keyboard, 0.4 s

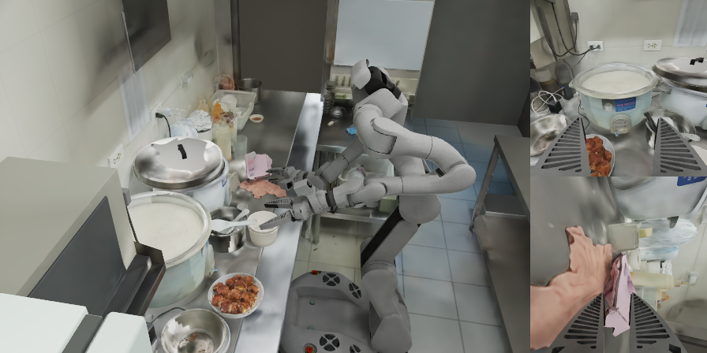R 24 1333 1954, -71 34 61, -26 -94 23, 43. L -1 1069 1310, -91 39 11, 13 3 99, 119. Camera 1402, 0 56 83, 100 0 0

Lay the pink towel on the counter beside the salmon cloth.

R> a28 f13 w23
